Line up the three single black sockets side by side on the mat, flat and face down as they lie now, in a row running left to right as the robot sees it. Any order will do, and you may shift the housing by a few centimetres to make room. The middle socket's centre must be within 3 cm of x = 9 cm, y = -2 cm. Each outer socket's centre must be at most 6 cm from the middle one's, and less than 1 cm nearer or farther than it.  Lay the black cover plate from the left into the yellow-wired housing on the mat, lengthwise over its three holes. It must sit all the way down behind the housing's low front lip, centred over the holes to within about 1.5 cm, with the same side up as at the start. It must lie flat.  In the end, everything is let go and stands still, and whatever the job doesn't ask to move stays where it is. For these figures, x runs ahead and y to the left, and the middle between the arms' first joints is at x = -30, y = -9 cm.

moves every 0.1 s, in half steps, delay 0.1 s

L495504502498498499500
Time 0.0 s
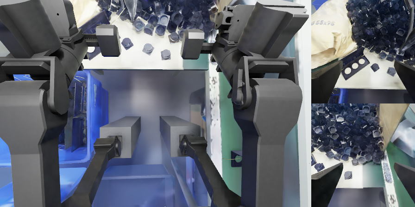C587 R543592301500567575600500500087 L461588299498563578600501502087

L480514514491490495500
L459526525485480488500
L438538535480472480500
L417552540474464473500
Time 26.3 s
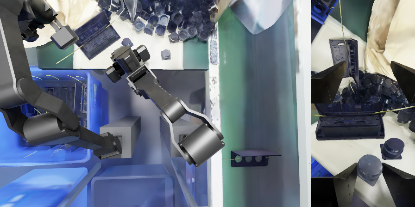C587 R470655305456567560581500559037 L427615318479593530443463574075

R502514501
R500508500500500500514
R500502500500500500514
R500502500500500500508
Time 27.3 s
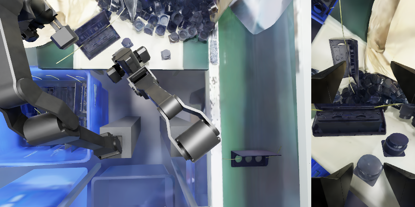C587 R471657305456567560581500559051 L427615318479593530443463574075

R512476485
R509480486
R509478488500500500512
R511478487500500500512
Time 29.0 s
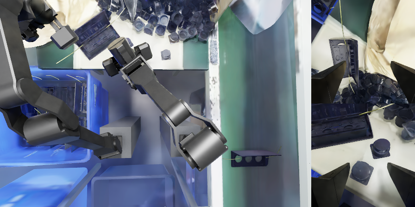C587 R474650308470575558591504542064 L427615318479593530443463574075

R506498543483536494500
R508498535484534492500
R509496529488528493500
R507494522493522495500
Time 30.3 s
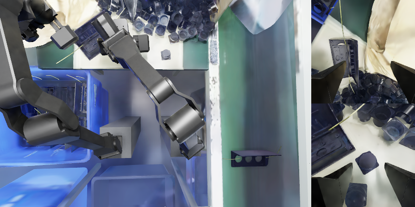C587 R476651320494585553599501510054 L427615318479593530443463574075

R497522508
R497522509
R498522512
R497512508
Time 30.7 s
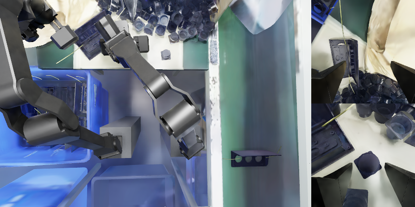C587 R476656321494585553599501510055 L427615318479593530443463574075

R496506505
R499506504
R500504504500500500478
R499502502500500500478
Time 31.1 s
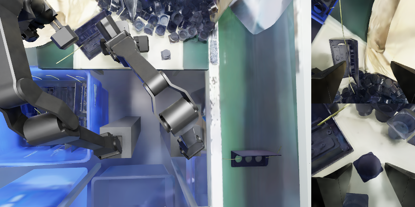C587 R476658322494585553599501510048 L427615318479593530443463574075

R499500502500500500492
hold
hold
hold
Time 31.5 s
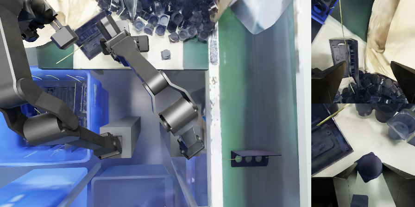C587 R476658322494585552600501510037 L427615318479593530443463574075

R500488500500500500506
R498476499
R498478499
R500478500
R500476500
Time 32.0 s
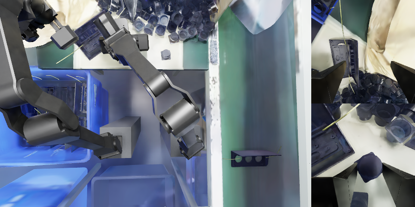C587 R475654322494585552599501510038 L427615318479593530443463574075

R502470501
R501468498
R501480498
R500494500
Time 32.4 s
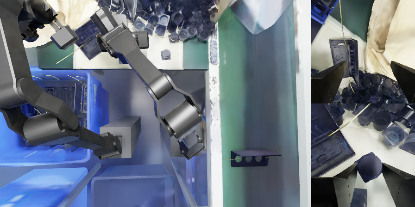C587 R475649322494585552599501510038 L427615318479593530443463574075

hold
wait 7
R500500489500486500500
R498500478501474498500
R498502470501464498500
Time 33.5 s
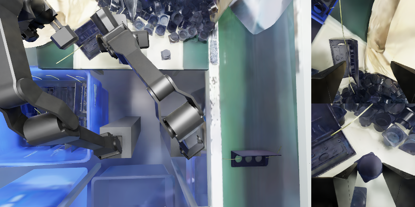C587 R475648321491585552599501515038 L427615318479593530443463574075

R500504470501462498500
R502502473501462498500
R502502473500462500500
R504502472500462500500
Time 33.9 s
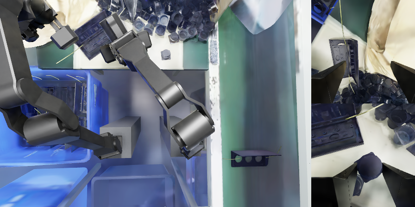C587 R475649315478585548591501540038 L427615318479593530443463574075

R506502472501462498500
R510504472501464498500
R516502474501466498500
R513502481500476500500
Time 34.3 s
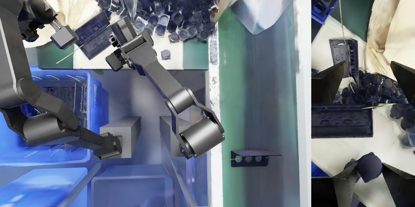C587 R476649310467585541578501562038 L427615318479593530443463574075

R516502487500476500500
R523502485500470500500
R519502490501476498500
R517504489501476498500
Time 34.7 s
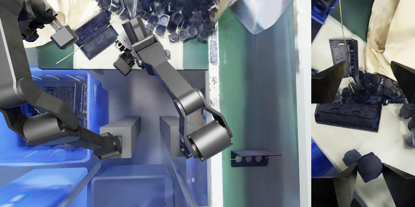C587 R480649307459584534565501576038 L427615318479593530443463574075

R517506487500468500500
R521516491500474500500
R514522492500484500500
R509524493498494499500
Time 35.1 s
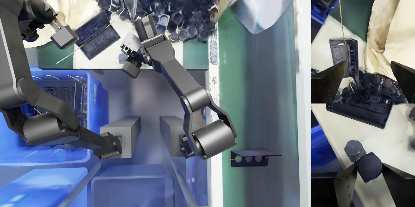C587 R483650305454584527551501586038 L427615318479593530443463574075

R504522495
R502524501
R501528498
R501518498
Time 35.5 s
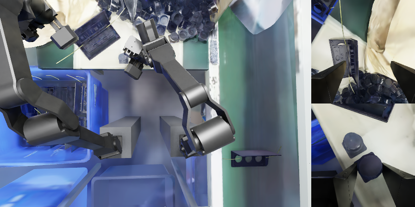C587 R484655304453584526549501587038 L427615318479593530443463574075

R501514498
R500514500
R500512500501500498514
R501506498500500500514
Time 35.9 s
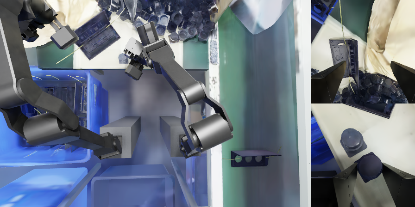C587 R484658304453584526549500587040 L427615318479593530443463574075

R501502498500500500508
R503504499
hold
hold
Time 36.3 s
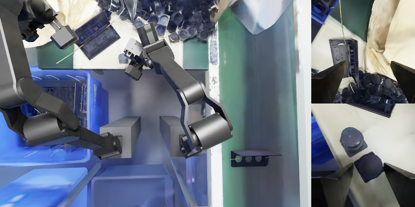C587 R484658304453584526549500587051 L427615318479593530443463574075

hold
R506490496
R508478495
R511472493
R507482494
R508480496500500500512
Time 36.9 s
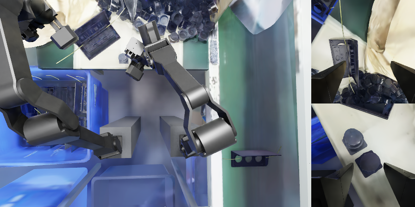C587 R486654303453584526549500587051 L427615318479593530443463574075

R510476495500500500512
R510474495500502500505
R503486497
R502494501
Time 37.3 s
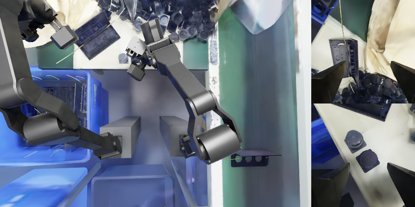C587 R487650302453585526550500587063 L427615318479593530443463574075

hold
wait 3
R519500505500504500500
R570500517500520500500
R627500526500536500500
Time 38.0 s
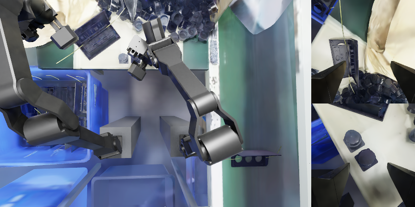C587 R491650303454584528552500585063 L427615318479593530443463574075

R657502520498546499500
R648504508498542499500
R600502501500530500500
R541502498500512500500
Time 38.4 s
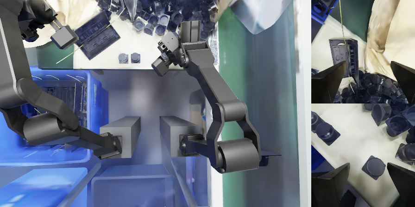C587 R518650307464585539574500568063 L427615318479593530443463574075

R507500498
hold
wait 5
R497508503500500500491
R493518506500500500491
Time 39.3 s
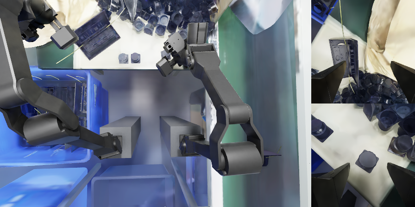C587 R521650307465585540576500565059 L427615318479593530443463574075

R493524506
R497514508
R498514506
R496516505
